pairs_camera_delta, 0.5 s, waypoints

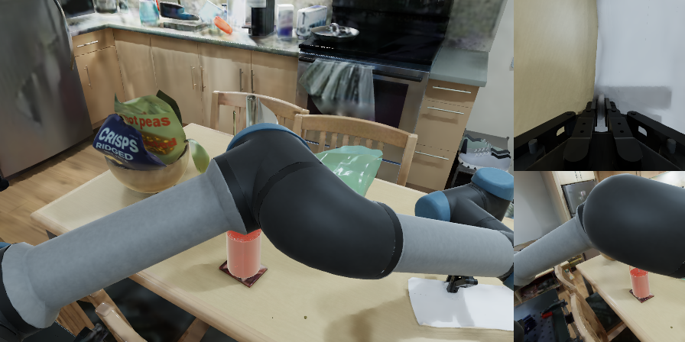R 459 264 878, -1 85 53, -12 53 -84, 9. Camera 719, 1 -84 -54

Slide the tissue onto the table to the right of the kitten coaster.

position x=-15 y=-22 z=-12 rotation rx=-0.3 ry=+0.1 rz=-0.2 grip=-9
